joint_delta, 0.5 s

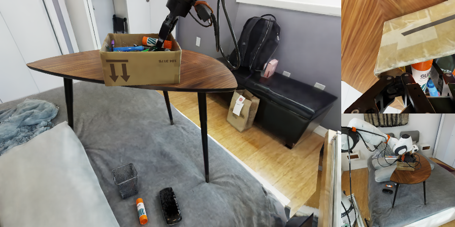R joints 1 15 -1 -108 18 147 -36, 719 28 86, 41 17 -90, -41 91 -2, 27. Camera 296 548 275, 46 -65 -60, -80 -60 2

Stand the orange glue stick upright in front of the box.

R503474494567466405542473
